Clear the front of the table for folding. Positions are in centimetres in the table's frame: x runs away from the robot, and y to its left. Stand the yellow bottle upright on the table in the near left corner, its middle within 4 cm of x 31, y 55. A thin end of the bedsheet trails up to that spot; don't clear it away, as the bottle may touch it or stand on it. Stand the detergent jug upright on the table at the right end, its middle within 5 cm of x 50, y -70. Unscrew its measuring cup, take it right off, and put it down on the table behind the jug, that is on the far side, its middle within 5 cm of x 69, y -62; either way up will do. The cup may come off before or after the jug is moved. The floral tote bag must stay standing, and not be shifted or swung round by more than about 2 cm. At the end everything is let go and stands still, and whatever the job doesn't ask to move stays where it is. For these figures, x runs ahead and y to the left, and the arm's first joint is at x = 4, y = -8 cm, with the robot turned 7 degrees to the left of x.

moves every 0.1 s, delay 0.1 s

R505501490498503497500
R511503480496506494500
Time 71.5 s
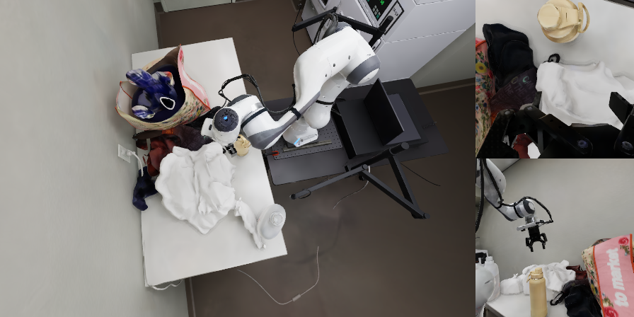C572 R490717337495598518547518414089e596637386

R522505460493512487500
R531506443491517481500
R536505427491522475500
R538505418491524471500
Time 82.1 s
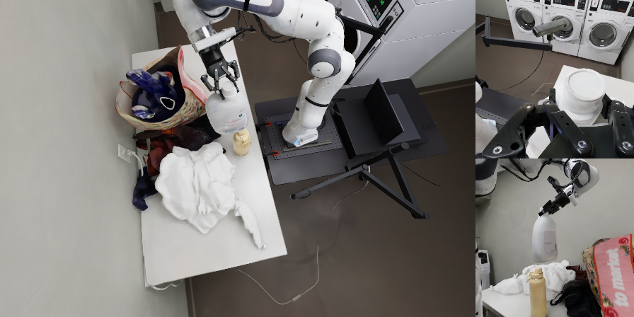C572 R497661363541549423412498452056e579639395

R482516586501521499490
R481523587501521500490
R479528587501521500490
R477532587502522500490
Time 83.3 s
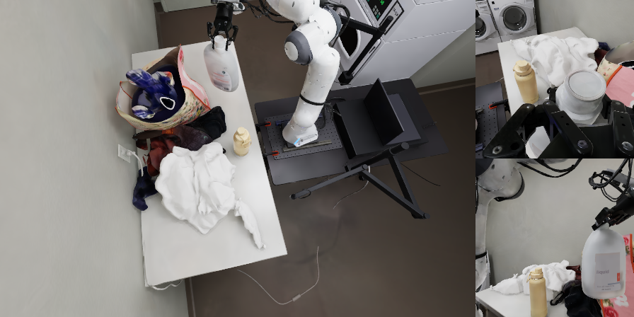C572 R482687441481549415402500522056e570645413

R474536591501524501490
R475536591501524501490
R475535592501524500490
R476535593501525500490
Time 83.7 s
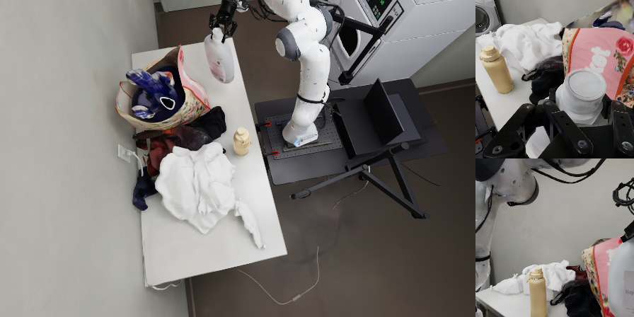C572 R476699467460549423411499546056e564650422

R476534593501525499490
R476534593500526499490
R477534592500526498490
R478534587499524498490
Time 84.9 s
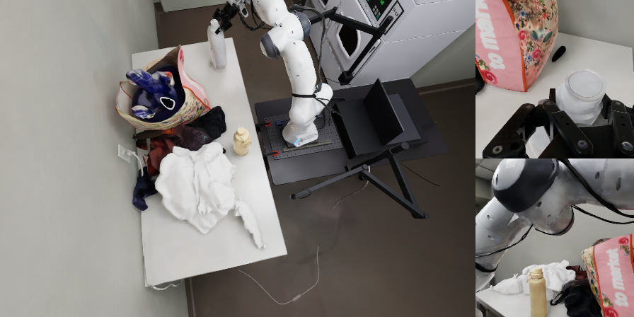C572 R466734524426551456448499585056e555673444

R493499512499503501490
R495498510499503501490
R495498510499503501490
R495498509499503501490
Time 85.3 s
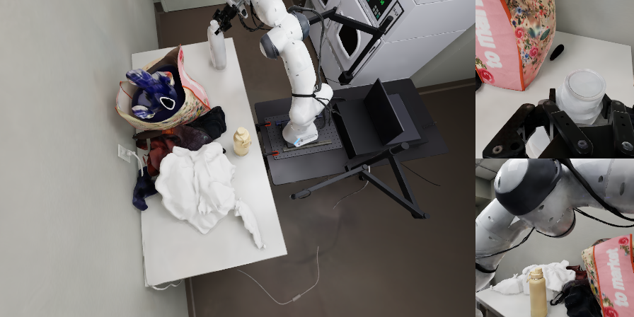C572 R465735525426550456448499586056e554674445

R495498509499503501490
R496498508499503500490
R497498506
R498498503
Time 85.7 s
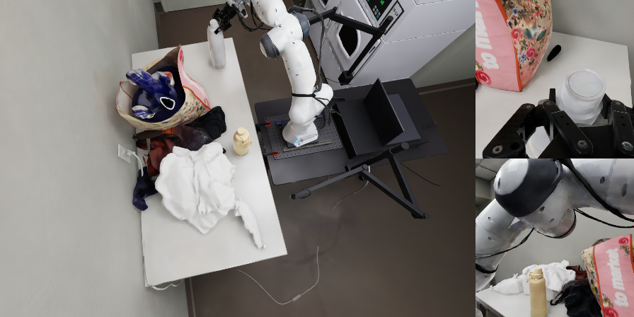C572 R465735526425550457450499587056e555675446

R499498501
hold
hold
hold
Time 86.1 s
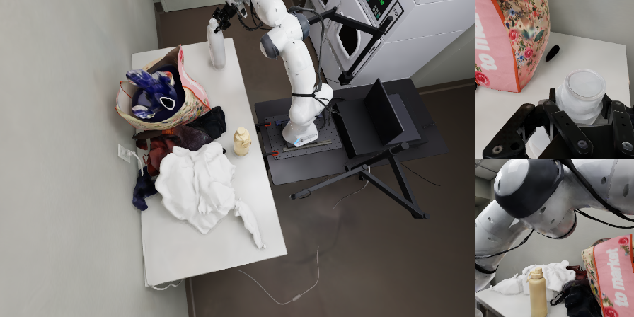C572 R464735527424550458451499587056e555675446

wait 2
R500503499
R500505499
R500505499500500500519
R500504499500500500519
R500503499500500500519
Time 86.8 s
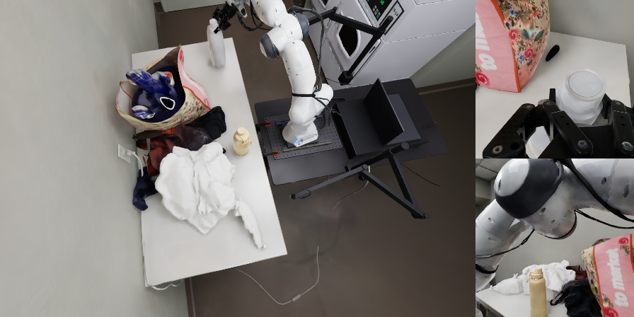C572 R464735527424550458451499587059e555675446

R501504499500500500513
R501505499
R502505499
R502506499
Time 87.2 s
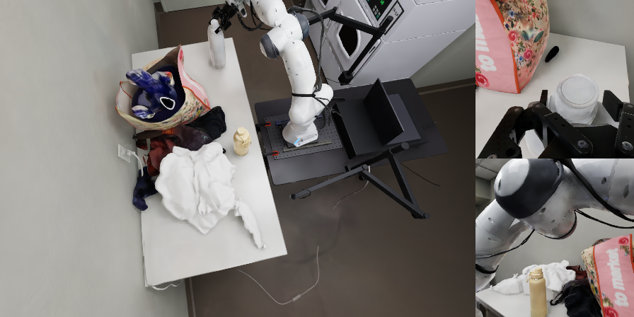C572 R464735527424549458451499587075e554675446

R502506499
R502505499
R502504499
R501502499
hold
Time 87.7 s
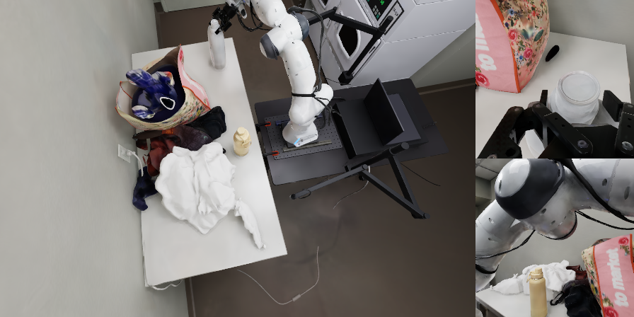C572 R464736527424549458451500587075e554675446

R502499500505499493500
R502498500509499486500
R503494501516499472500
R503488501522499461500
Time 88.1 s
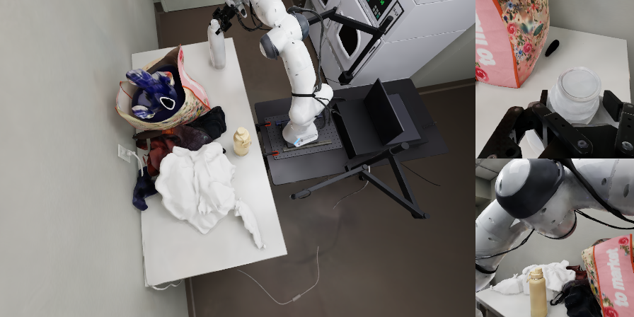C572 R465737528427556460451499587075e553675445

R503484503528500451500
R503481504532501446500
R503483506530501450500
R503486509527502455500
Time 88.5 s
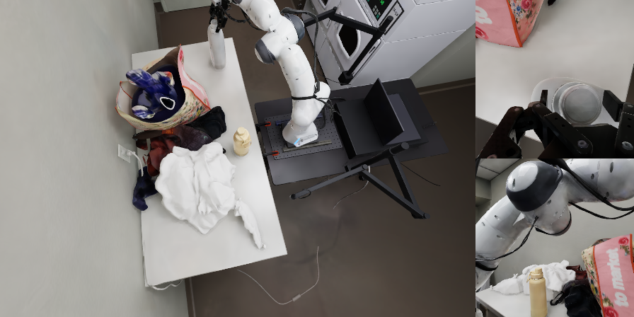C572 R466734527462590478449500586075e547672437

R504494512520502466500
R507500513515502474500
R508503512509501483500
R509501509506501489500
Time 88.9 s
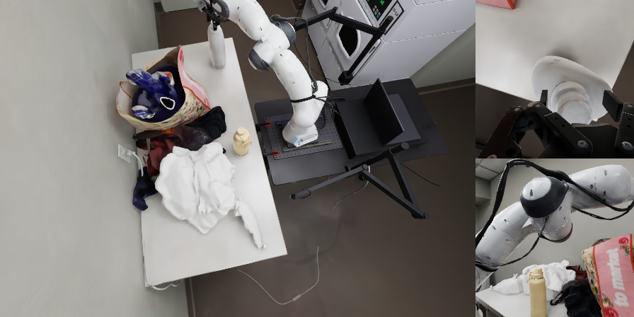C572 R465732528493600497449499586075e539677434

R507497505503501493500
R507495503502501495500
R506494501501501495500
R505494500501501495500
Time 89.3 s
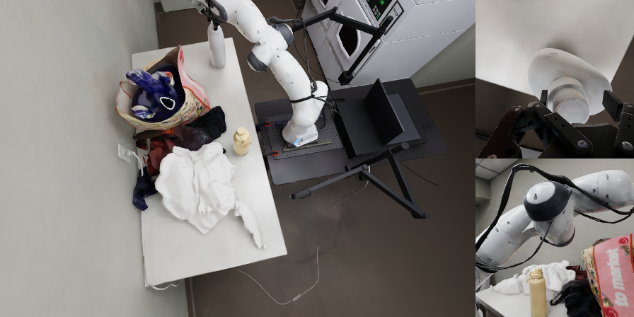C572 R466732530496600499449499586075e538679435

R503496501501501496500
R501498501
hold
hold
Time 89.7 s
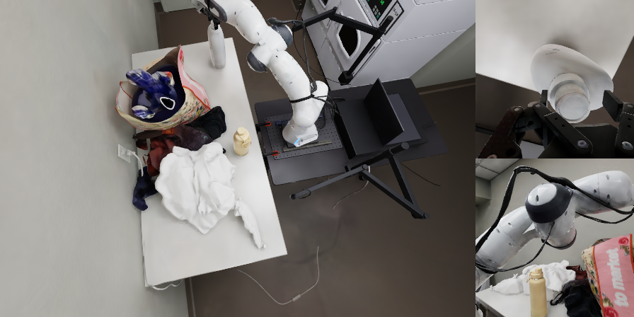C572 R467731529499600500450500587075e538681436

hold
hold
hold
hold
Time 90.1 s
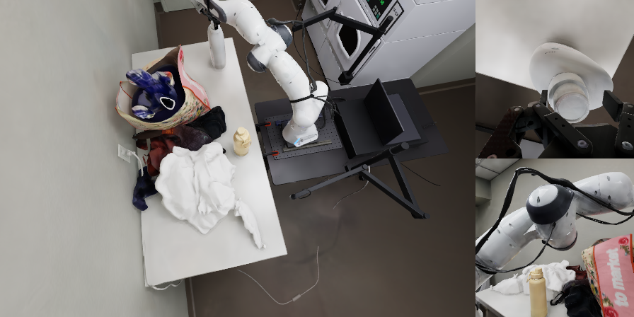C572 R467731530500600500450500587075e538681436

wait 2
R502499498
R505499498
R506499498
R508500497
R506500496
R504500495
R502500495
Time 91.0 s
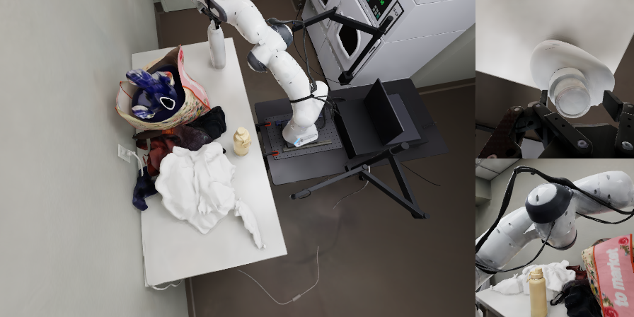C572 R469731530501600500451500587075e538681436

R501500496
R500500497
R500500497
R501501497
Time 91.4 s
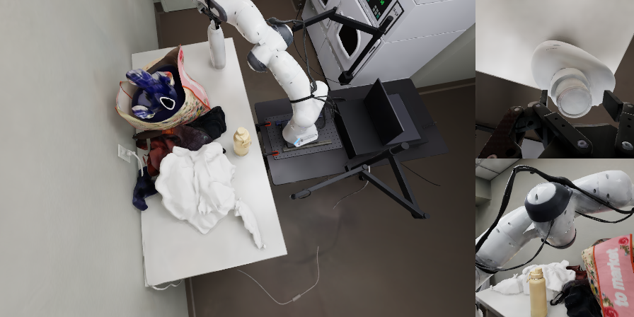C572 R469731530500600500451500587075e538680435

R503503498
R504505499
R504505501
R503503501
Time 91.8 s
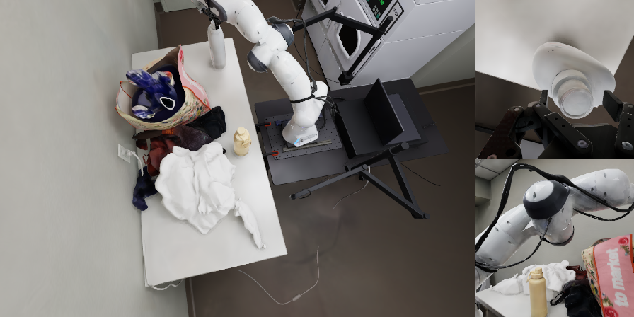C572 R469731529499600500450500587075e538678433

hold
hold
hold
hold
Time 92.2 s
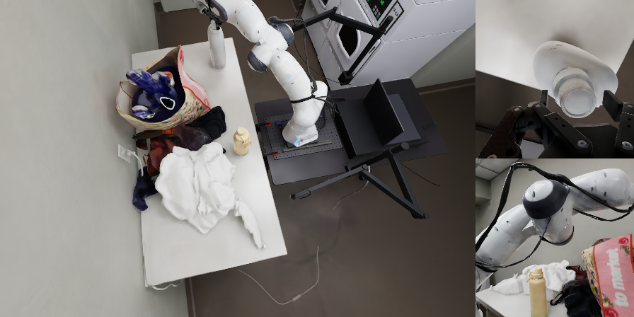C572 R470731529499600500450500587075e538678433

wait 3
R499500501501500500482
R499500501501500500482
R500500501500500500484
R500501500500500500494
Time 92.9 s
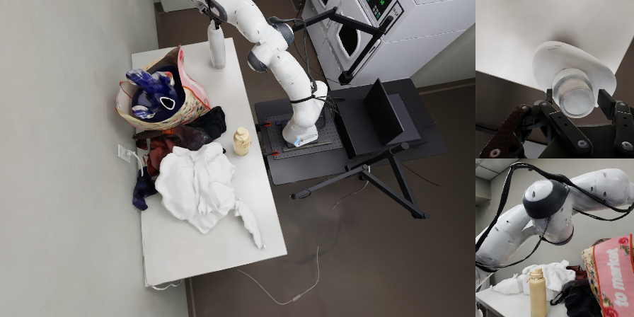C572 R469731529499600500450499587060e538677433

hold
hold
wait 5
R500500500500500500460
R500500500500500500460
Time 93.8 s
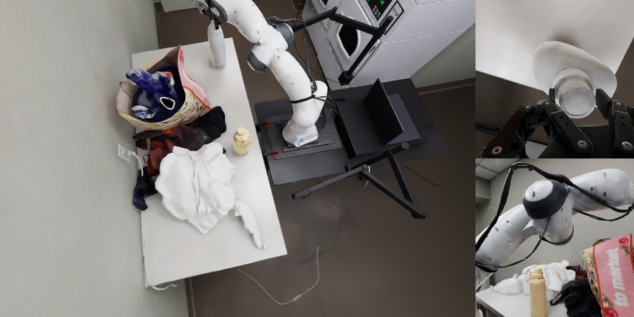C572 R469731529499600500450499587056e538677433

R500500500500500500460
R500500500500500500460
R500500500500500500460
R500500500500500500460
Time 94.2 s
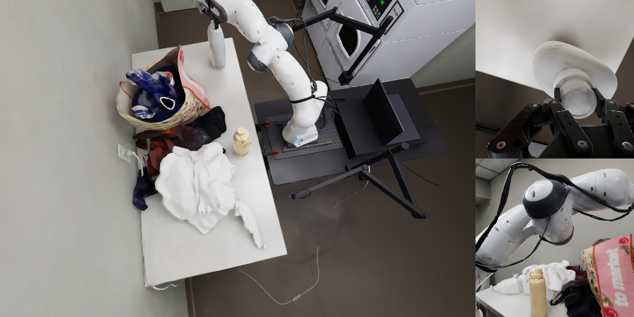C572 R469731529499600500450499587045e538677433

R500500500500500500460
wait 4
R500503500500498500490
R500505500500496500490
R500506500500486500490
R499507500500477500490
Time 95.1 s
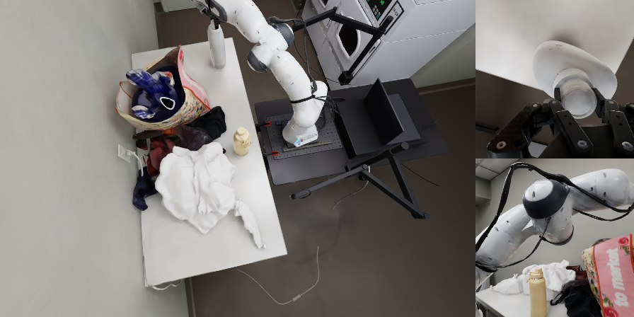C572 R469731529500600500448499585045e538677433

R499507500500463500490
R499507500499452501490
R499507499499443501490
R500507500498439501490
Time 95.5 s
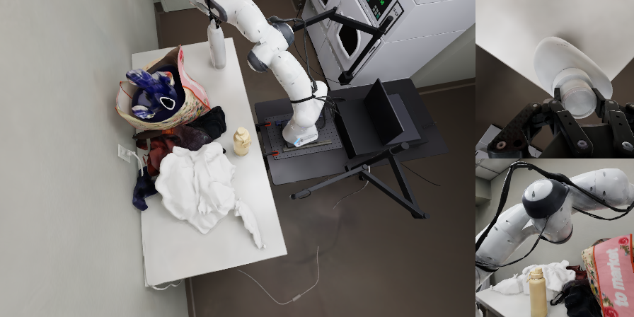C572 R469731529500600501420499560045e538677432

R500507499498438501490
R500507499498438501490
R499505499498440500490
R499504499498441500490
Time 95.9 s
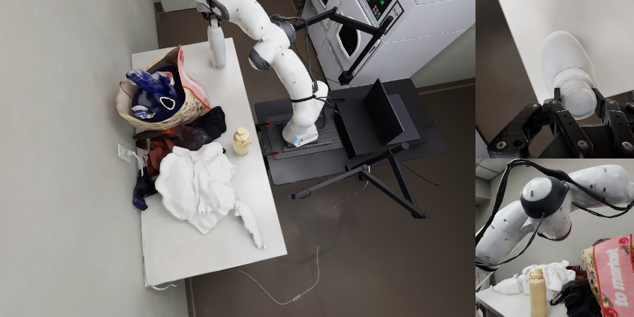C572 R470731529500600501400500502045e540675433

R499501499498446500490
R499498500498450501490
R499494500499458501490
R499491501500464501490
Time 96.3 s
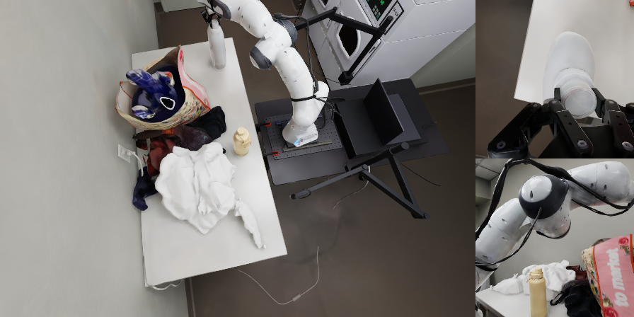C572 R470731529500600500414500449045e541674434

R499488501501474502490
R499485501501481502490
R500484501501489502490
R501484501501494502490
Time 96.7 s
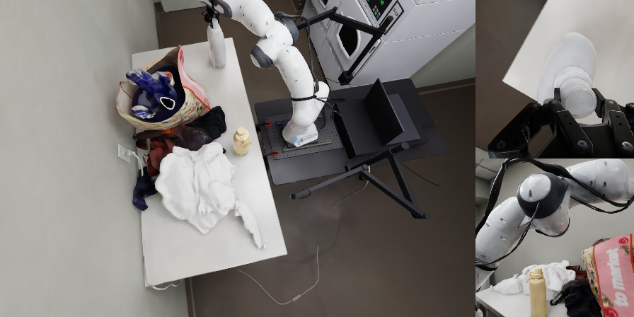C572 R470729529500600501430500428045e542673434

R501488502501497502490
R501493502
R501496501
R501498501
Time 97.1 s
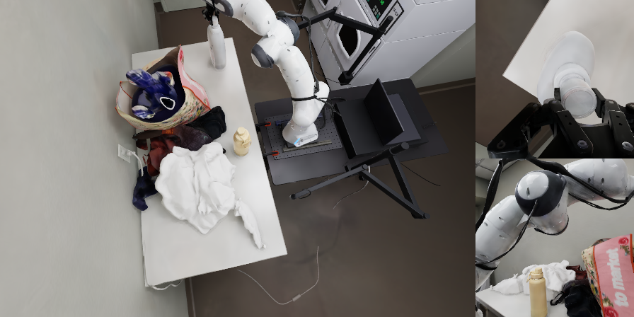C572 R470725529499600502433501426045e543672433

hold
R501498501
R501498501
R501498501
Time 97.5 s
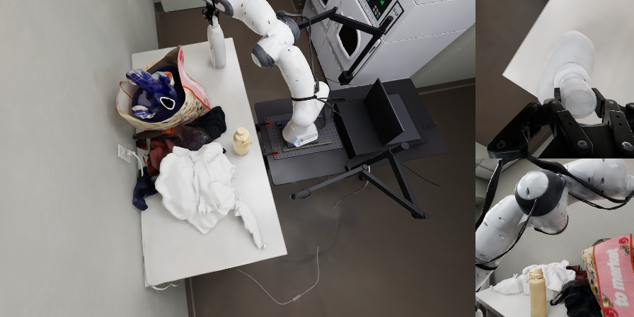C572 R470725529498600502433501426045e543672433

hold
hold
hold
hold
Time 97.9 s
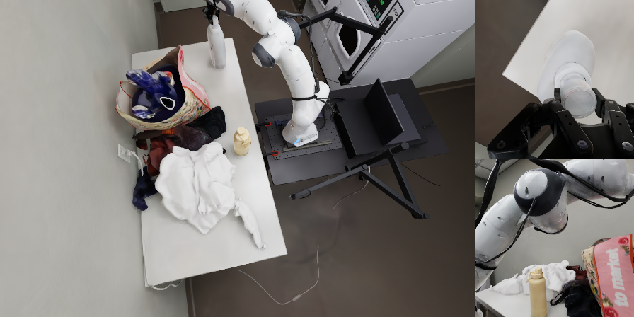C572 R470725529498600502433500426045e544671433

hold
R493495495500507501490
R486489490500515502490
R472484480499530505490
R460480471498542507490
R448489465495555509490
R441499463492564510490
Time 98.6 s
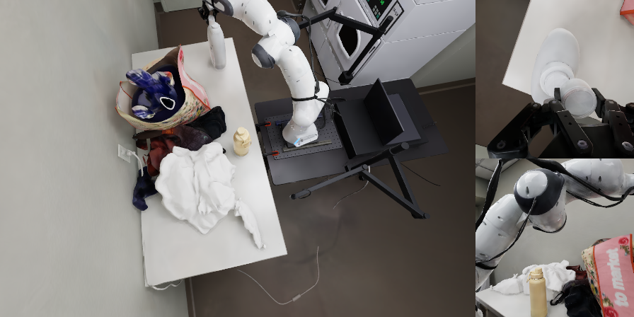C572 R463721524494600502416496446045e543671431

R440522469488571510490
R441540475486574509490
R444562484484576507490
R447576490483576505490
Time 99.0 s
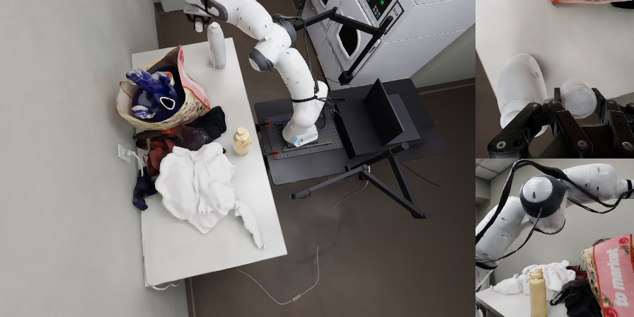C572 R446726513484599498402484511045e539673429

R453585496484571503490
R458589501486566503490
R465590505489558504490
R471590508491551505490
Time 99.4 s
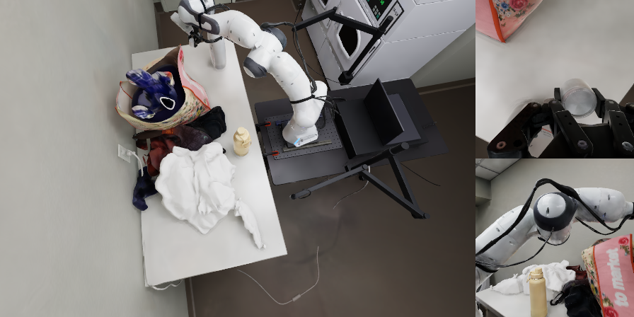C572 R433750512478597496432488573045e532682429

R478584508493542505490
R482578508495536506490
R485568507496528505490
R486560505497522505490
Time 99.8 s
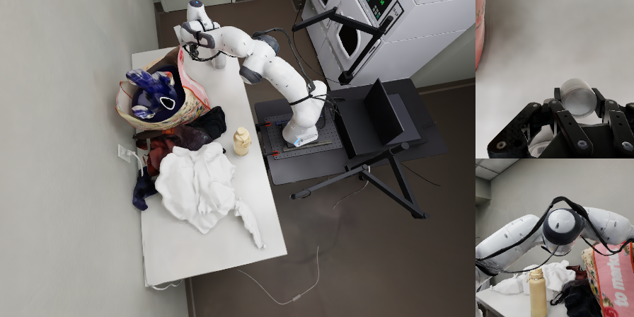C572 R428776514473596501466490594045e527692429

R486550503497516504490
R486542502498512504490
R487532501498508504490
R487524501498506503490
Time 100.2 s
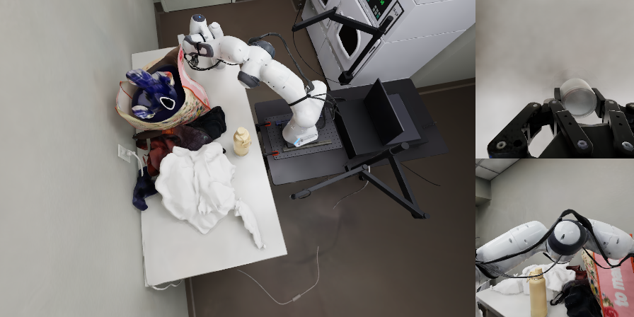C572 R426792515471596504479490597045e525699429

R488514501498505503490
R488507502498505503490
R488503503498504503490
R489502503498504503490
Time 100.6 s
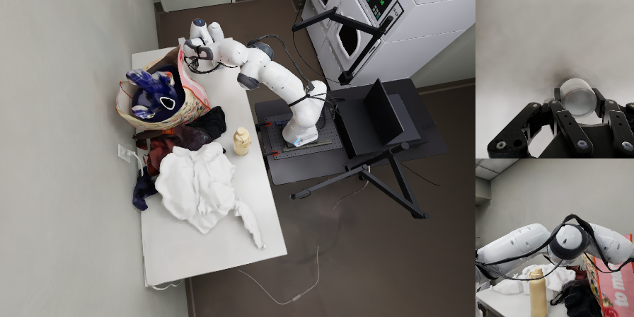C572 R426797515471596504480490598045e524702429

R490502502498504503490
R490503502498504503490
R491502502498503502490
R493500502
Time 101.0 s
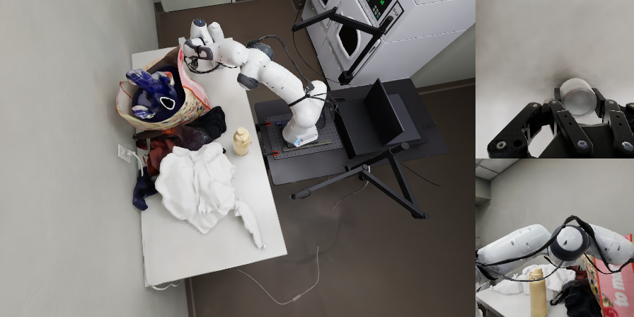C572 R425797515470595504483491598045e524703430

R495498501
R497497499
R499497499
R501497499
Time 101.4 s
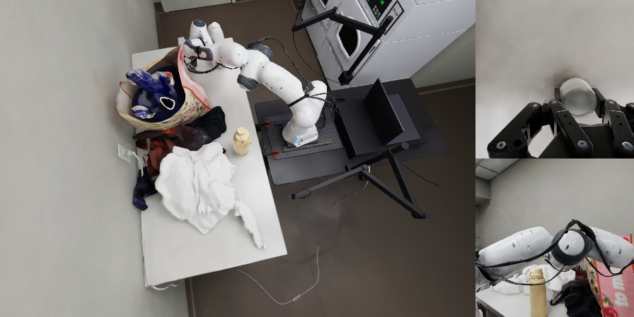C572 R423797516468595503484491598045e524706431

R503499500
R503500500
R502501500
R502501499
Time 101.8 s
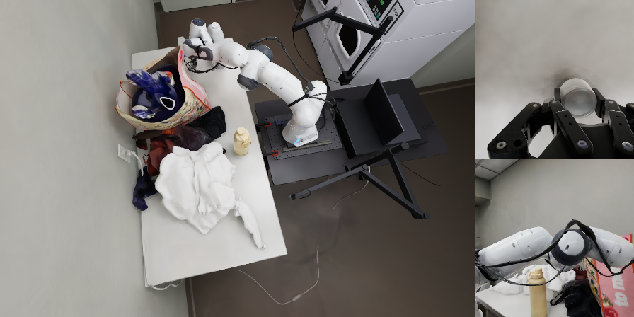C572 R423797516469595503484491598045e524706431

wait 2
R501503499
R501505499
R501505499500500500520
R501503499501500500520
R500501500501500500520
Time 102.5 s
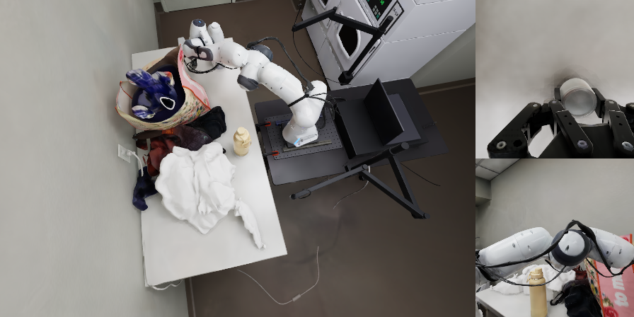C572 R423798516469595503484492598048e524706431

R500500500501500501513
R499500500501500501505
hold
hold
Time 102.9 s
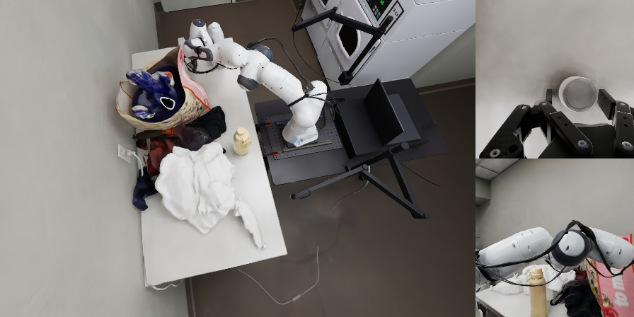C572 R423798516469595503484492598064e524706431

hold
hold
hold
hold
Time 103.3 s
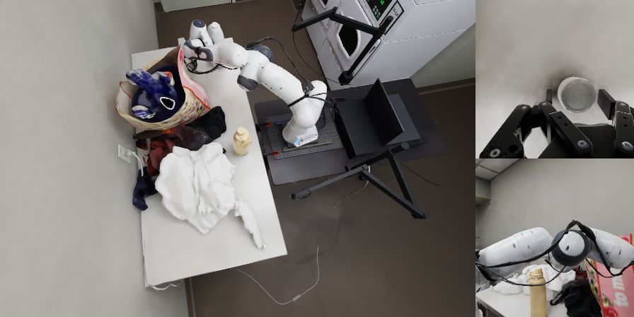C572 R423799516469595504485491598064e524706431

R501498499
R501498499
R505487499499499500525
R508475498499499500525
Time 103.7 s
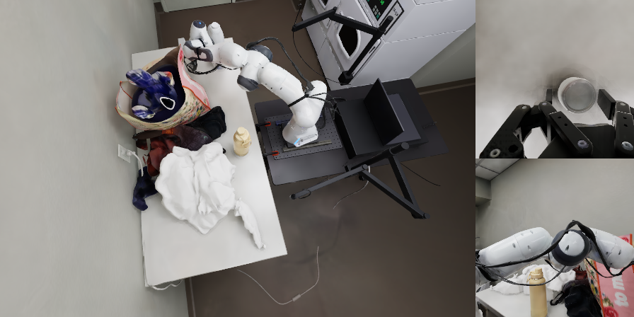C572 R423799516469595504485491598065e524705430

R516455490498496498523
R524438482497494496514
R533428465493489492505
R541424451491485489500
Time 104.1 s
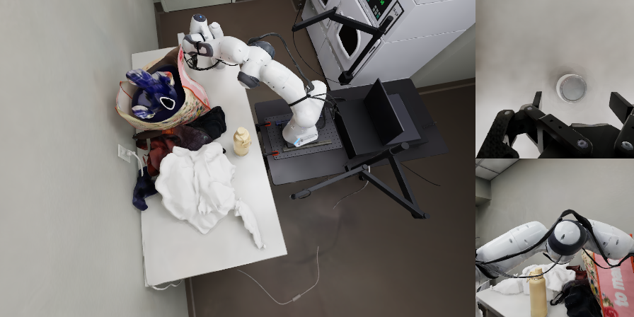C572 R425787515468595502482491598089e526697428

R547428440489481487500
R550433434488479487500
R554441430487476488500
R556446430486475490500
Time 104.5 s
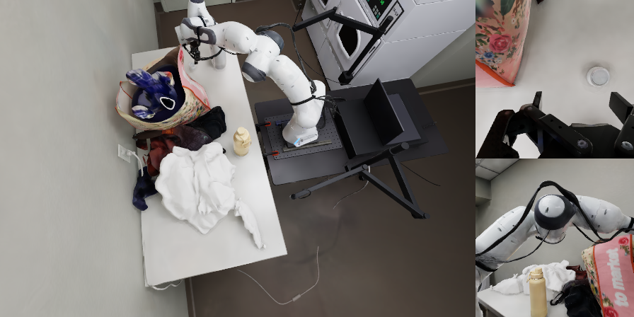C572 R434765498478597487464504593089e531678422

R559452430486473493500
R561456430486472496500
R564461428486471500500
R566464426486470503500
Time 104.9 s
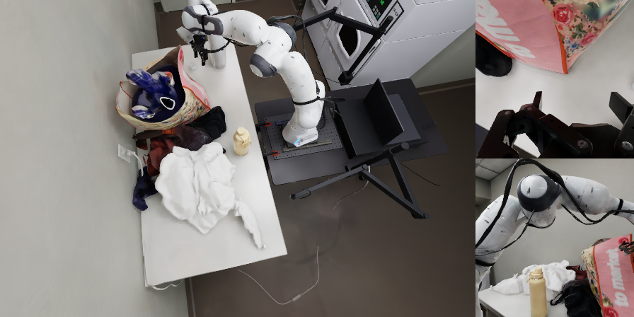C572 R448750477488594468441519578089e540664417

R567469424487470506500
R568472423488469508500
R567476420490469509500
R566479419491469509500
